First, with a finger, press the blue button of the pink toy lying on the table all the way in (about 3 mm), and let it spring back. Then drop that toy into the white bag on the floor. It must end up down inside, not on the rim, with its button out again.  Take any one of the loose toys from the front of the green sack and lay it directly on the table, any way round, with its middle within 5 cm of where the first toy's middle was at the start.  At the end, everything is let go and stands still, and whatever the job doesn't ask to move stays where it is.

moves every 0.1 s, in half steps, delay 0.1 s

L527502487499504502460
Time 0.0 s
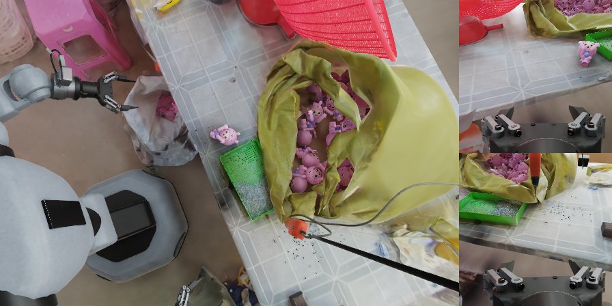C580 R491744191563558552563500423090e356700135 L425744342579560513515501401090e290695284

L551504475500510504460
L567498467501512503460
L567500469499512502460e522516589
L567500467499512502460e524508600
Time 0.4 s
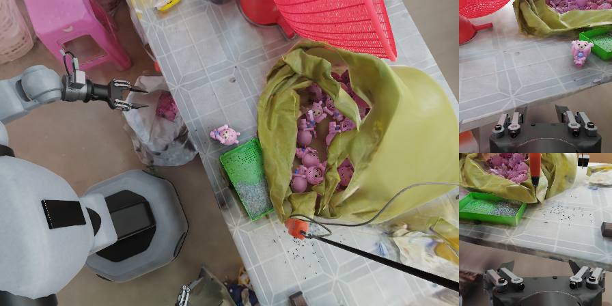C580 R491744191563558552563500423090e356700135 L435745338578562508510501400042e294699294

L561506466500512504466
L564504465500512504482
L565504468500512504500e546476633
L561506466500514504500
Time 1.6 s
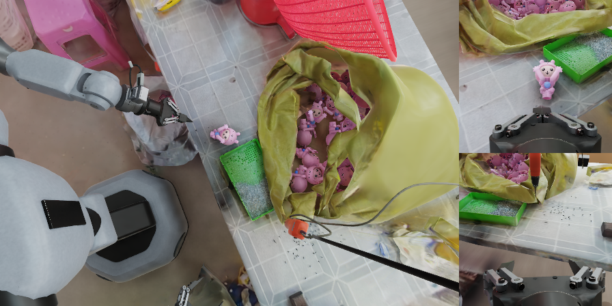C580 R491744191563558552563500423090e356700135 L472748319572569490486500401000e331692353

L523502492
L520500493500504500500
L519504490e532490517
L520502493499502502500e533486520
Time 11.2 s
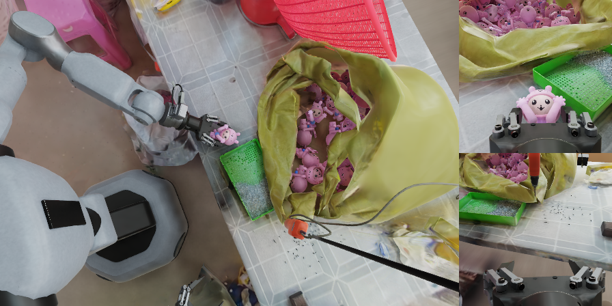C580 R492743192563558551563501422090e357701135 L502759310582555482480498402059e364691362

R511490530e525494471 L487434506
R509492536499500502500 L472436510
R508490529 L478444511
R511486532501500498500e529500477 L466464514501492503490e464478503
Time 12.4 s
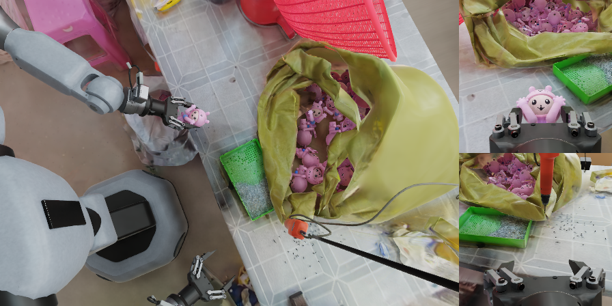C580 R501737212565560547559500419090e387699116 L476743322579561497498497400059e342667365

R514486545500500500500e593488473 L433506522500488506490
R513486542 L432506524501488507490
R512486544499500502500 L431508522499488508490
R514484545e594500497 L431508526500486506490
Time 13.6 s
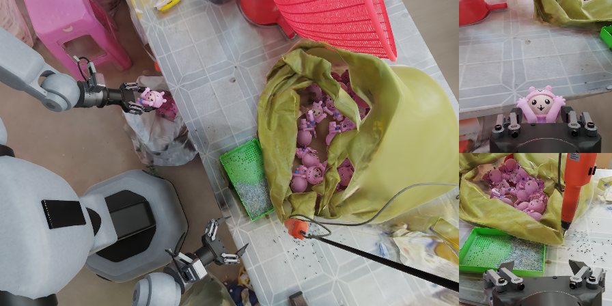C580 R511729237565562543555500416090e435705120 L438751340568571519529499404059e330636360

R518490540500502500500e565508537 L451542532501484509490
R518490540500504500500 L453550531499488508490
R518492542 L458554528497492507490
R520492542499508502500e559514556 L464558531496494509490
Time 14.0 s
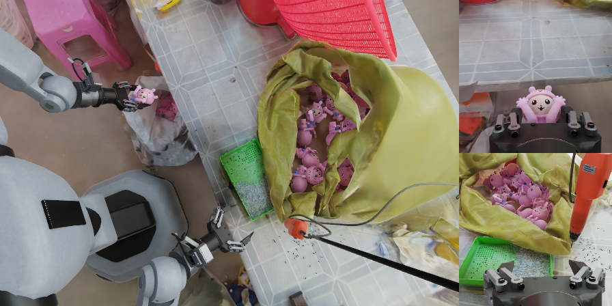C580 R515727245566563541553500415090e446709130 L428759346562575525538500407059e332636361

R521492539499512504500e564514565 L468560530496496509490
R519490544500512504500 L474564528497496507490
R520492541501516503500 L476566527497494507490
R520496542501518503493e556506574 L484568524497496507490
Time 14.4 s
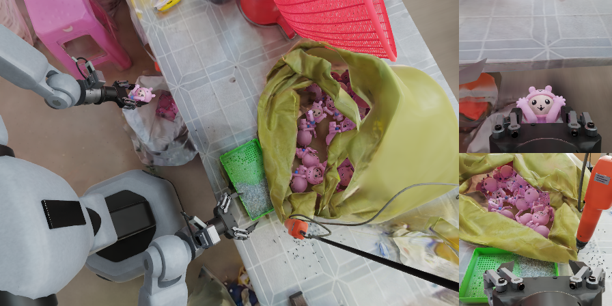C580 R519725252568564535545500411090e457712143 L423772351557579525541499409059e333641362

R518498542500518504493e562490570 L488568523497496507490
R523494539499518504493 L491570522498496506490
R520498542500518504500 L494568521498496506490
R530494532496520500495e634312537 L494570521499496508490
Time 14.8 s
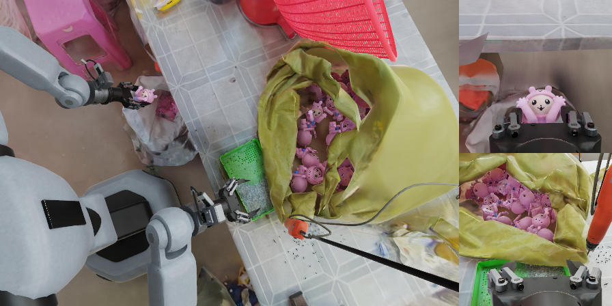C580 R522725261569567526532504405083e472705156 L422785355553581524543499410059e334652364

R533496531495522502500e606320558 L497568523500496506490
R538494528496522500494 L502566522498496506490
R536498529497522501500 L502568522498496506490
R536502528497522503494e532410575 L505566524499496504490
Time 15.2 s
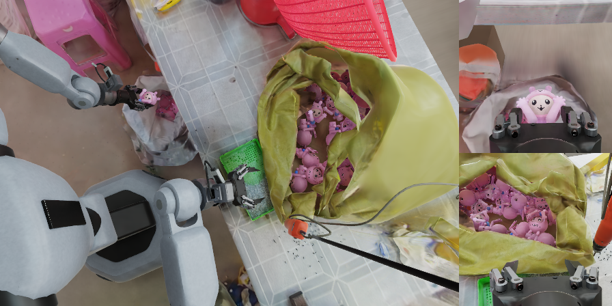C580 R527725268570570514516504401077e492675168 L421800359548584523545499411059e336664364

R539500526497522503500e522424574 L504566523498496506490
R542502524499524502495 L503566525500496506490e501560487
R542506524499524502500 L505566526500496504490e500562483
R540510518499524504500e504468560 L497568523498496506490
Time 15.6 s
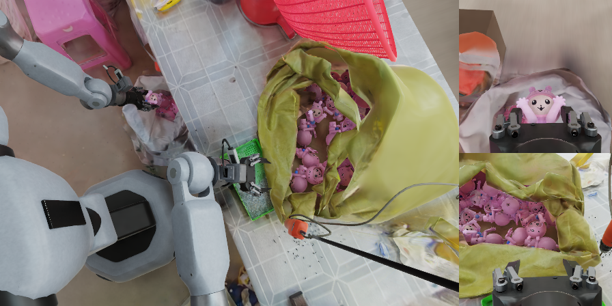C580 R534726274569572502499504400072e496662183 L423813362545586523547499412059e338676362

R543506517501524503500e501470556 L497568525498496506490
R546506514501522503500 L500566526498496506490
R544510514501522503500 L501566524500496506490
R543512511501522503500 L502566527500496506490
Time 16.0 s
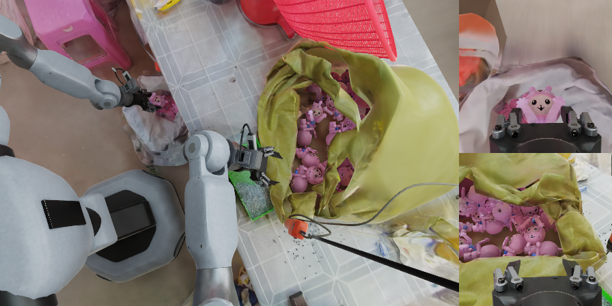C580 R542728278567574492483504402071e496658194 L423828366541589522549499413059e341687359

R541514510500522504500e494478552 L502568522498496506490
R542514508500522504500e492472551 L500566526500496504490e516558472
R552506506500520500500 L498566525500496506490e516558470
R544512503502518501500 L495564522498494506490
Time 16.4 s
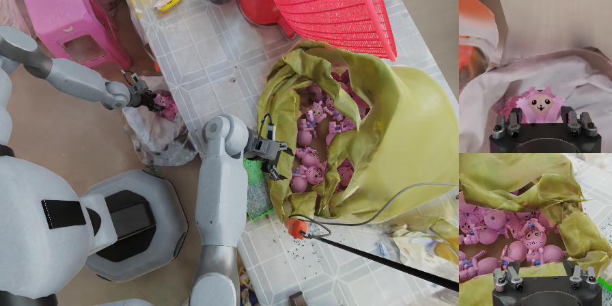C580 R549731280563576482469504405071e495656204 L424841369537591521551499414059e345698355

R533514503501516503500 L497552525500496504490
R524510505501512503500e492492531 L498540521500498504490
R514506503502506501500e494486519 L497522512
R518500499500506500500 L498518510
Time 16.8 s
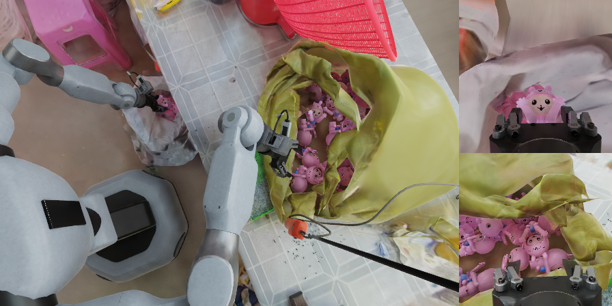C580 R555734281559577478460504409071e494657211 L424851372534592521553500415059e349706350

R515504500499506502500 L499520508499498502490
R514504502500506500500 L499520508
R510506502500506500500 L501516509
R507504503 L499514508
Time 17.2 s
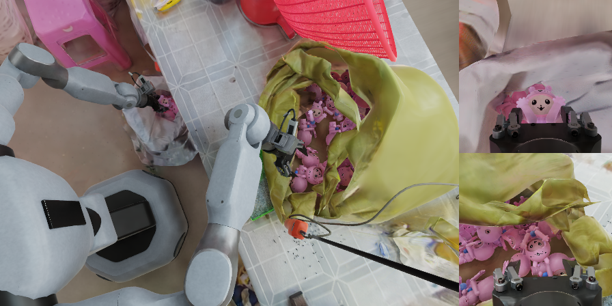C580 R558734281558577475456504410071e493656213 L424855373533592521554500416059e351709349

R506504502501504503500 L498512506
R506504502 L498510506499500502490
R506504502502504501500 L500510504
R506506502 L502510505
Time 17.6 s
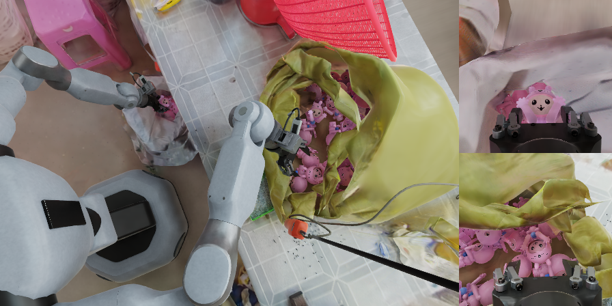C580 R560734282557578474454504411071e492657215 L424857374532593520554500416059e353711348

R503504503 L499508504
L499502504
hold
hold
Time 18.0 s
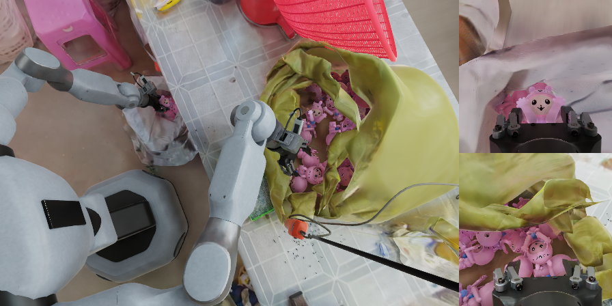C580 R560735282557578473453504412071e492658216 L424859374532593520554500416059e354712347

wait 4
R514522493 L500500500502498501527
R529544486 L500500500502498501527
R535554477 L501500496498500499523
R537552478 L499502497498500499507
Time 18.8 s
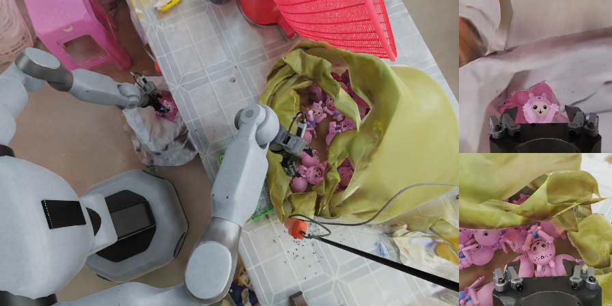C580 R564740281557578474453505412071e492661216 L424858374532593521554500416081e354711348

R526538484 L492472499
R517524485e497526503 L486442492
R515514491e497522503 L487430488
R509516493 L489432478
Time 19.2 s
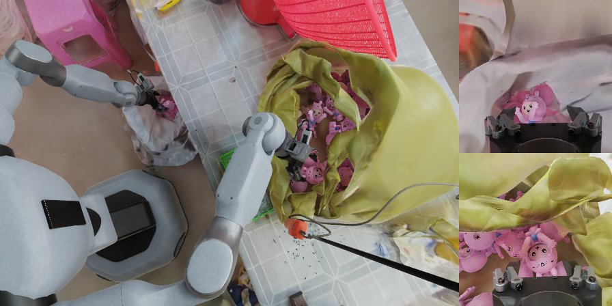C580 R569747278557578474453504412071e491666217 L422851374531593521555501416084e349706351

R514512493 L489432478
R511512494 L486432481
R511512494 L488432482e462450515
R511514494 L488432482e464450514
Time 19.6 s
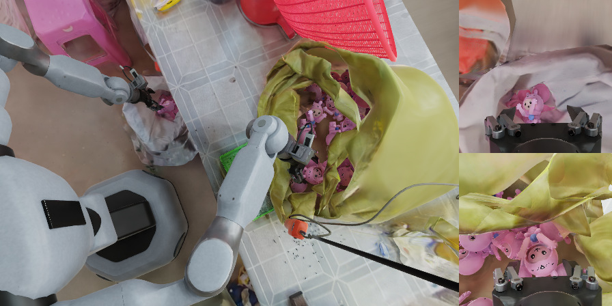C580 R571750277557578474453505412071e490668217 L420837372531593521555500416084e342695356

R511512494 L490438483
R509508495 L492460488
R503502497498500499495 L494468489
R501500498498500499495 L493468491
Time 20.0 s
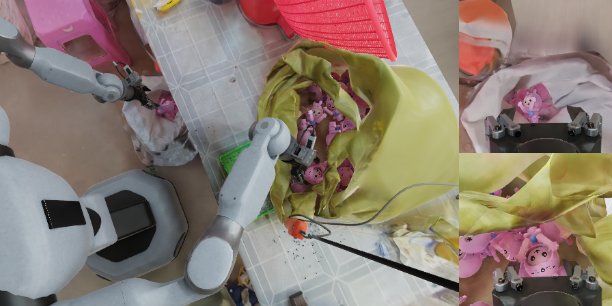C580 R572752277556578474453505412070e490669218 L418826370532593521554500416084e338686359

R501500496498500499492 L493466495
R502500494498500499492 L494474493
R501500496498500499492 L496480494
R501500496500500500492 L495484496
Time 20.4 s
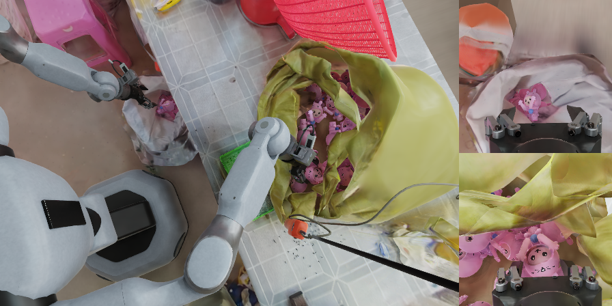C580 R572752277557578474453504412061e490670218 L417821369532593520554500416084e336681360

R501500496500500500492 L496486499
R501500498500500500495 L496488499
R501500498500502500495 L497488497
R501500498500502500506 L496488499
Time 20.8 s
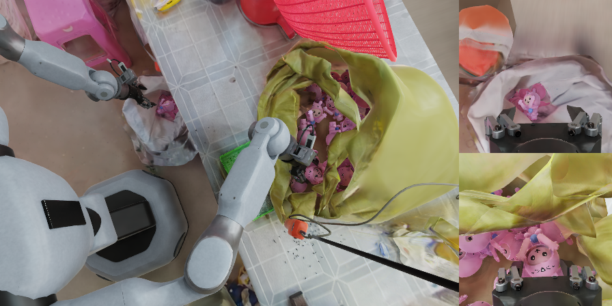C580 R572752277557578474453504412060e490670218 L416818368532593520554500416084e336678361

L496490499
L496494499
L496498499
hold
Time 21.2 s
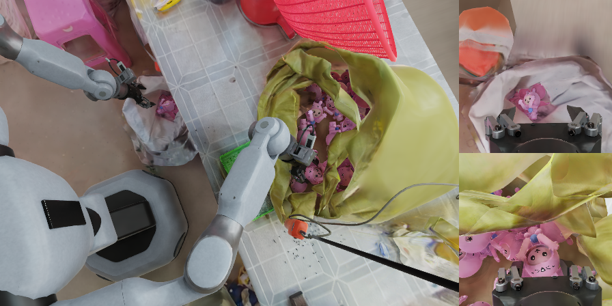C580 R572752277557578474453504412060e490669218 L416816368532593520554500416084e335676361

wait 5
R496484500500500500490
R492468503
R481446510
R472432517
